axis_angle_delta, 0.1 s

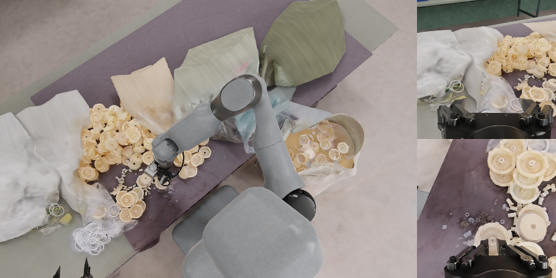R 375 63 49, -10 32 -94, 96 29 -1, 12. L 303 449 243, 78 -30 -56, -37 -93 -2, 88. Camera 121 6 1201, 23 -19 -95, -64 -77 0

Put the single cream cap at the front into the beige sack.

right position: -0.2 0.1 1.4; rotation: 0.59 -0.29 -0.75 0.2; gripper: 0.3
